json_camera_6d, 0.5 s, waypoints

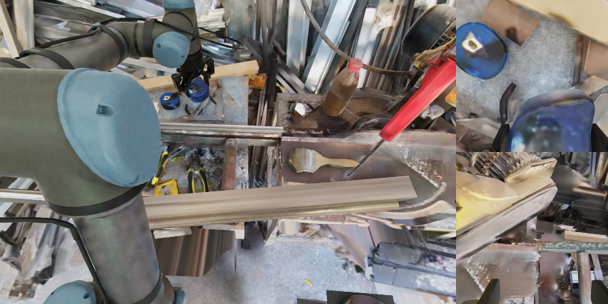R 711 -84 395, 6 -1 100, 100 2 -6, 87. L -105 -215 868, 4 47 88, 81 -54 24, 74. Camera 752, -4 -47 -88
{"right": {"position": [0.711, -0.084, 0.395], "rotation": [0.020, -1.000, -0.006, 0.998, 0.021, -0.057], "gripper": 0.087}, "left": {"position": [-0.105, -0.215, 0.868], "rotation": [-0.586, -0.705, 0.400, 0.809, -0.536, 0.243], "gripper": 0.074}}

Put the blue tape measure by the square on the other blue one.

{"right": {"position": [0.711, -0.084, 0.395], "rotation": [0.020, -1.000, -0.006, 0.998, 0.021, -0.057], "gripper": 0.087}, "left": {"position": [-0.214, -0.222, 0.863], "rotation": [-0.586, -0.705, 0.400, 0.810, -0.534, 0.244], "gripper": 0.034}}
